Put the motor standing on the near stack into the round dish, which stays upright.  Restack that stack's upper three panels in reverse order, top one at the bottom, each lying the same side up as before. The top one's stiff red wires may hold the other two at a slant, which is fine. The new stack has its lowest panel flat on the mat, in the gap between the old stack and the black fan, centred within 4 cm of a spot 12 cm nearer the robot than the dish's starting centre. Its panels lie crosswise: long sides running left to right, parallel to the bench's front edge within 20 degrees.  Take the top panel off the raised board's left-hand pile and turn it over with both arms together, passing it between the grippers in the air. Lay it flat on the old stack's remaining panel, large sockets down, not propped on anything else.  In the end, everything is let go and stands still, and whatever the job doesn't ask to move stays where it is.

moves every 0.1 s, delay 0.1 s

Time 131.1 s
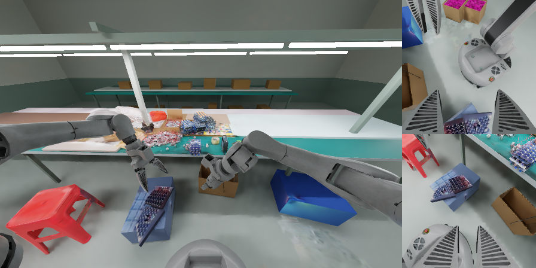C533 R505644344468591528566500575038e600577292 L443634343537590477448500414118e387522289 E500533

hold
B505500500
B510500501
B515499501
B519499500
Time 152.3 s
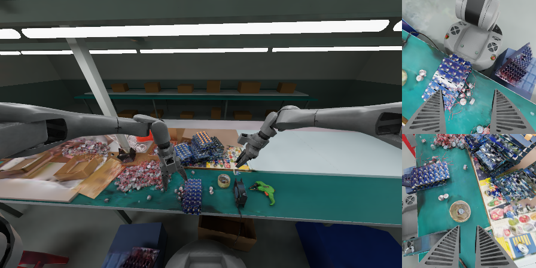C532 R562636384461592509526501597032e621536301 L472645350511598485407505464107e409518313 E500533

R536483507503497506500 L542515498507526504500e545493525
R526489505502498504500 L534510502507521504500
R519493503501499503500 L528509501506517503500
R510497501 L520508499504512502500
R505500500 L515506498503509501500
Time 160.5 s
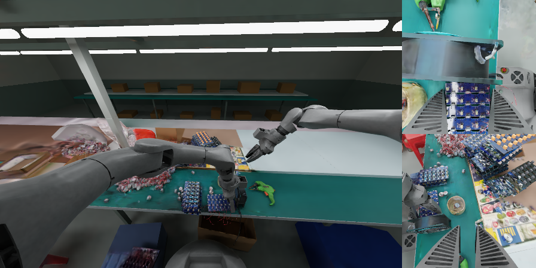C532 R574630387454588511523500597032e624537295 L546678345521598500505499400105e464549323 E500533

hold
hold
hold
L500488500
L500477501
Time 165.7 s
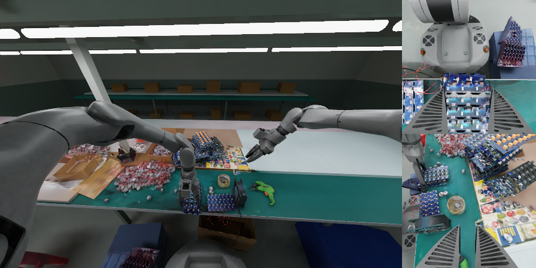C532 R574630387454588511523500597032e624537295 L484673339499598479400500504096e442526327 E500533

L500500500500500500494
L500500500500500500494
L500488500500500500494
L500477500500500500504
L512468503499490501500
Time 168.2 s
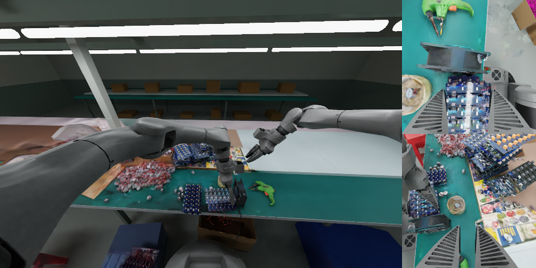C532 R574630387454588511523500597032e624537295 L542662346520596480505478403096e469535324 E500533

hold
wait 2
L504510500
L509520502
L511524499
L510522497
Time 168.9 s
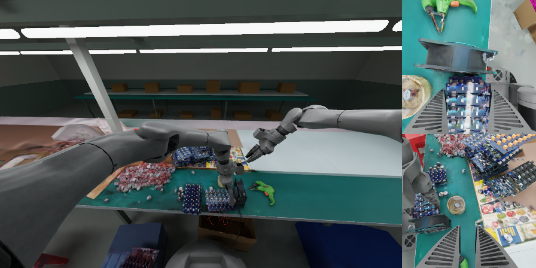C532 R574630387454588511523500597032e624537295 L544668347520596480506478403096e472538323 E500533

L506518496
L503514495
L502507496
L501503499
hold
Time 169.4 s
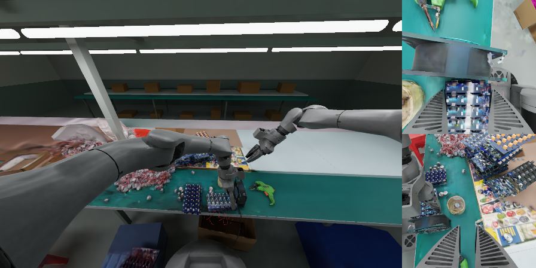C532 R574630387454588511523500597032e624537295 L545673345520596479506478403096e476542321 E500533

hold
hold
L500500501500500500514
L500500500500500500512
L500500500500500500509
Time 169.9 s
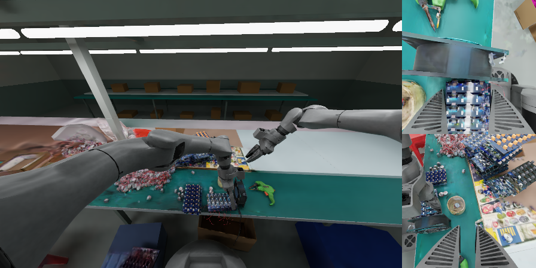C532 R574630387454588511523500597032e624537295 L545674346520596479506478403105e476541321 E500533

hold
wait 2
L500488503
L500476505
L492460509501506499500
L483451511502512499500
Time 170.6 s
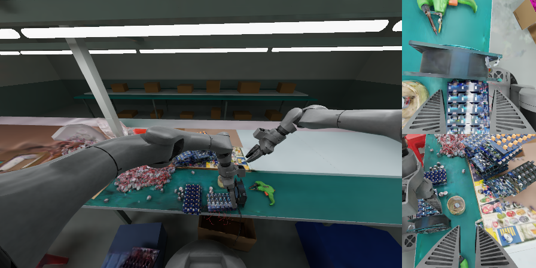C532 R574630387454588511523500597032e624537295 L544666346520596479502478403106e472537323 E500533

L469466511505523499500
L460484507507530499500
L457493502506533498500
L457495501506534498500e465485505
L457496500506534498500e466487503
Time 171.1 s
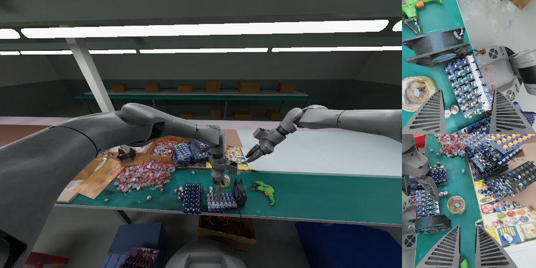C532 R574630387454588511523500597032e624537295 L525658348511598481453488412106e459524326 E500533

L457498497505533498500
L457497498505533498500
L457497499505534498500
L458497498505533498500
L460497499505533498500
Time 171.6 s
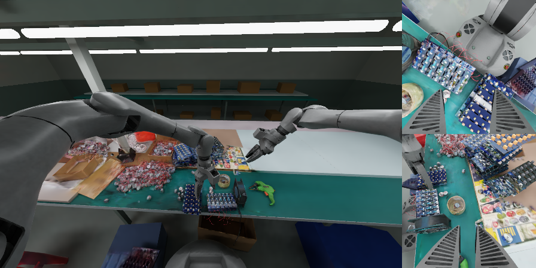C532 R574630387454588511523500597032e624537295 L501659347502599487409496459106e444517326 E500533

L464497499505529498500
L468497499505526498500
L474497499504521498500
L479497499503518499500
L485498500502513499500
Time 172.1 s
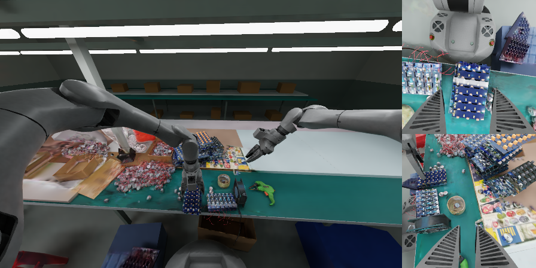C532 R574630387454588511523500597032e624537295 L487658346500600494400500498106e436512324 E500533

L490498499501509499500
L495498500501504500500
L499498500
Le496503500
L500499502e496503500
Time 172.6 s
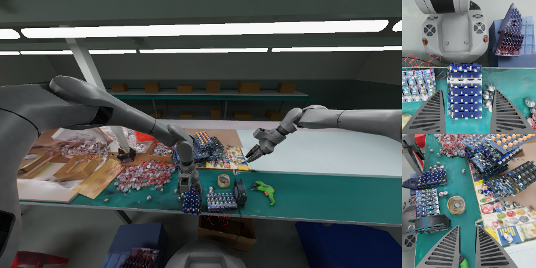C532 R574630387454588511523500597032e624537295 L485658346499600495400500504106e434511323 E500533

L500501501
hold
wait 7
L502509491495500500500
L504517481489499500500
L506526475487499500500
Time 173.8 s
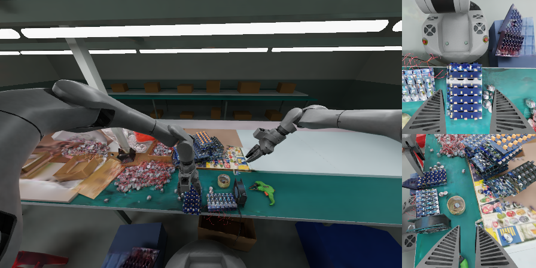C532 R574630387454588511523500597032e624537295 L485662342500599487400500502106e436516324 E500533

L505530477489500500500
L504528484493500500500
L504524491497500500500
L503520495
L502518496
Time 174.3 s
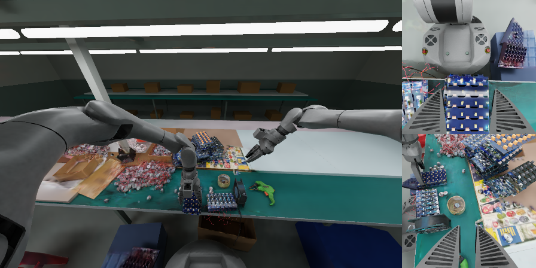C532 R574630387454588511523500597032e624537295 L486673338499598480400500502106e441526326 E500533

L501510497
L500504497
L500501498
L500501498
L500500498
L500500498
L500500498
hold
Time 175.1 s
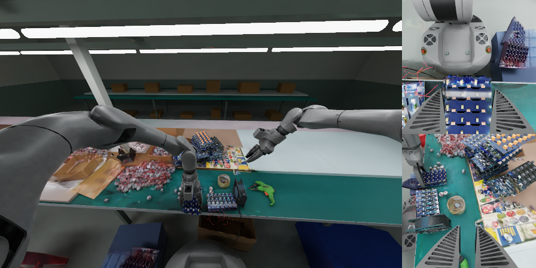C532 R574630387454588511523500597032e624537295 L487676338499598479400500502106e443528327 E500533

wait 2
L500500499500501500494
L500500499500501500494
L500500500500500500488
L500500500500500500488
L501500500500500500488
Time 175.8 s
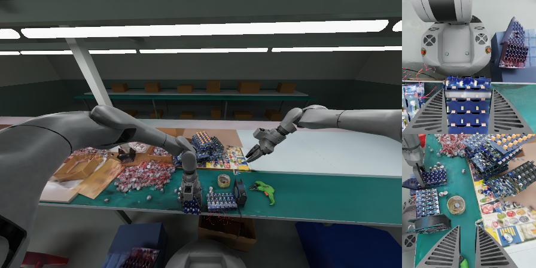C532 R574630387454588511523500597032e624537295 L486676337499598479400500502096e443528327 E500533

L501500501500500500488
L500500501500500500494
L500500500500500500494
L500488500500500500494
L500476500500500499504
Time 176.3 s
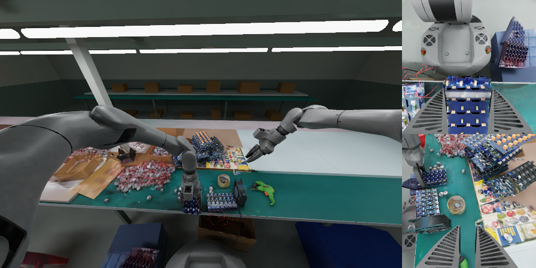C532 R574630387454588511523500597032e624537295 L487675337499598479400500503096e442526326 E500533

L507462504500493500500
L515454506499486502500
L526468509499477503500
L533486510498470504500
L535498507497467505500
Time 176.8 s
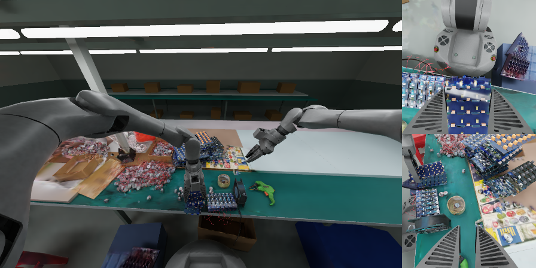C532 R574630387454588511523500597032e624537295 L497659339504597476404497473096e442519326 E500533

L536502506497467505500
L536503506497467505500
L536503505497467505500
L535504505497467505500
L536504505497467505500
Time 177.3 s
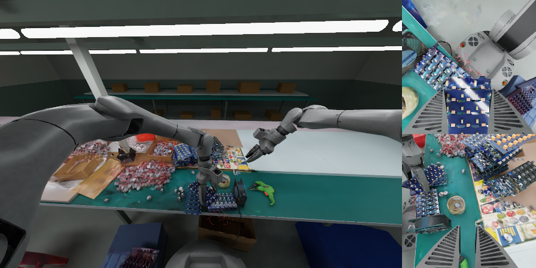C532 R574630387454588511523500597032e624537295 L516659342512596475436488424096e450523327 E500533

L535504504496467504500
L534504503496468504500e518519499
L530504503497471505500
L526505500496474505500
L521504499497479503500
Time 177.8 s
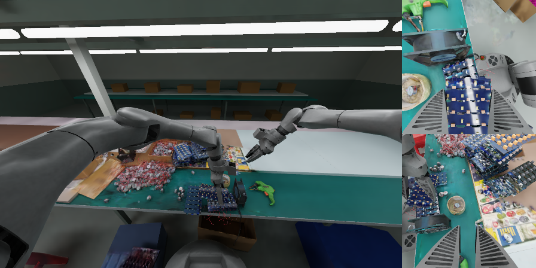C532 R574630387454588511523500597032e624537295 L533659345519596478484481403096e459529327 E500533

L517504500498483502500
L512503499498488502500
L509503498498491502500
L505502498499495501500
L501501498
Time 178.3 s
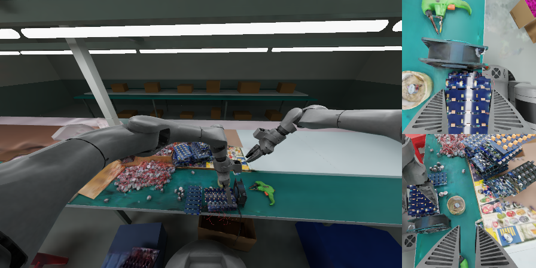C532 R574630387454588511523500597032e624537295 L539660346521596480503479402096e464533326 E500533

hold
hold
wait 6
L505509501
L510517502
L511521501
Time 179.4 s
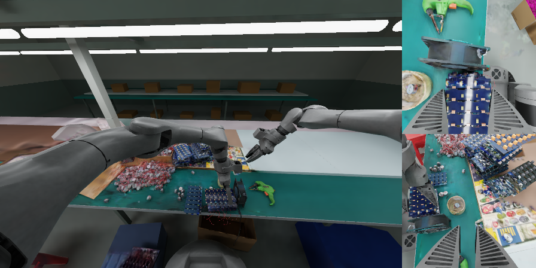C532 R574630387454588511523500597032e624537295 L541663346521596480505478403096e466535325 E500533

L509520499
L505516498
L503513497
L502508498
L501503500
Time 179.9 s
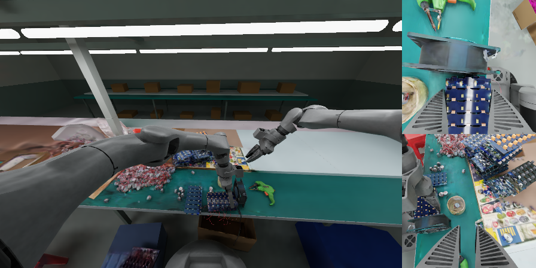C532 R574630387454588511523500597032e624537295 L543670345521596479505478403096e471539323 E500533

L500501502
L500501502
L500501502
L500501502
hold
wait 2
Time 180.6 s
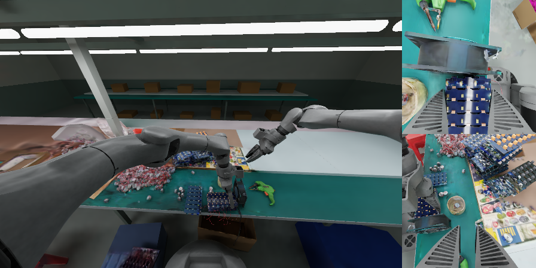C532 R574630387454588511523500597032e624537295 L543671346521596480504478402096e471540323 E500533

hold
R500500500500500500540 L500500500499500500514
R500500500500500500540 L500500500499500500512
R500500500500500500540 L500500500500500500509
R500500500500500500538
R500500500500500500528
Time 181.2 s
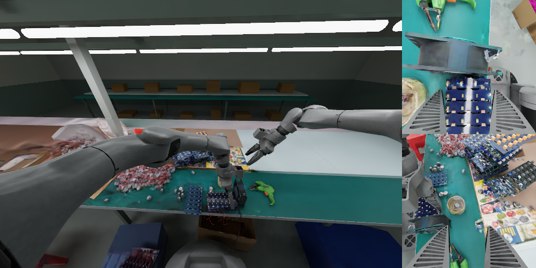C532 R574630387454588511523500597093e624537295 L543671346521596479504478403106e472540323 E500533

R500500500500500500512
hold
hold
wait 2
L500489502
L500478505
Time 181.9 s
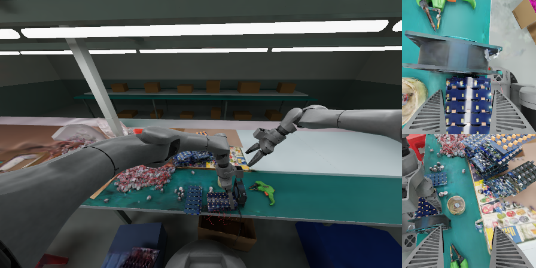C532 R574630387454588511523500597104e624537295 L543670346521596479504478403106e470538324 E500533

L495462510502503500500
L490452513503506500500
R489497500500501500500 L472460512508516498500
R478495500500503501500 L457474510513525497500
R460490501501506501500 L449484508515529497500
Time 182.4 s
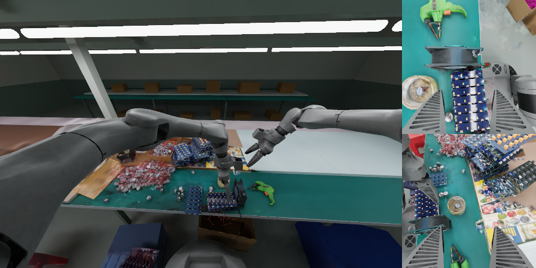C532 R570630386454588511524501597104e624536296 L533654348518597484483487402106e458526326 E500533

R448487502501508501500 L451487507515529496500e439476498
R440485500501509501500 L452488505514529496500e440479493
R438486499501509501500 L451490501512528496500
R437487497501509501500 L452488502513529496500
R437488497500509501500e483506521 L453487503514529496500
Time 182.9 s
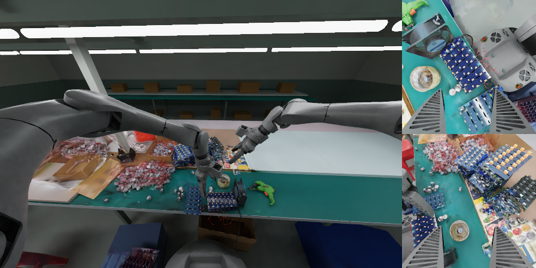C532 R538621388454586523542499591104e619534302 L505650350518598500433513427106e428514321 E500533

R437491495500509501500e478510525 L455486502514529496500
R438498491499509500500 L455486502513529495500
R437498495499509500500 L457487502512528495500e447493466
R435496499500509501500 L457487502512527496500e450498463
R436500505500511501500e455520529 L461491499511523496500
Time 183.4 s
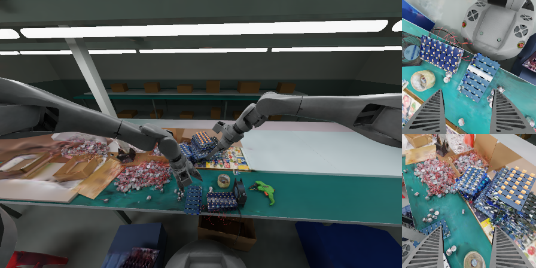C532 R510617388456585531557499582104e607538313 L484646352526596511409528469106e408508309 E500533

R436503509500512501500e448523527 L466491499509520497500
R439515512499513501500 L473492499507516497500
R441516520500514501500 L476493501506514498500
R449515525501514502500 L482495500505511498500
R456516523501513502500 L487496499504508499500
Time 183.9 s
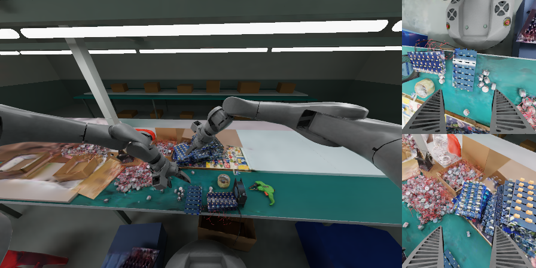C532 R483620398464583542575499566104e583546323 L471643352533593515406534500106e395508297 E500533

R466516519500511501500 L493498498502504499500
R471515515500509501500e458515500 L498499499
R479512511500506501500e469512499
R484509508500504501500
R492504505 L500500498
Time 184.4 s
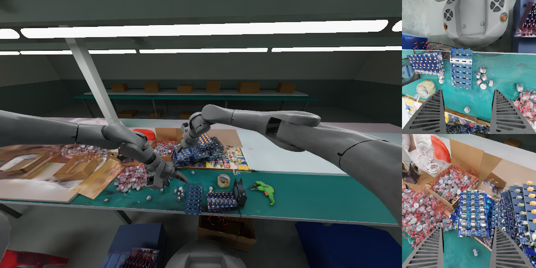C532 R471626406469583547584500554104e567551324 L469643352534592516406534504106e393508295 E500533

R496502501 L500500498
hold
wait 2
R500509507
R500516514
R498524517
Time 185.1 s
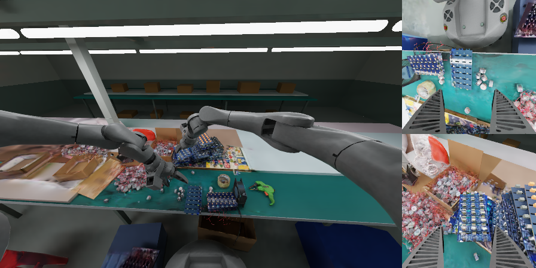C532 R470629409470582548584500554104e562552324 L469643351535593516406534504106e393508295 E500533

R497528520499499499500
R497527514
R497523508
R498519502
R498516500
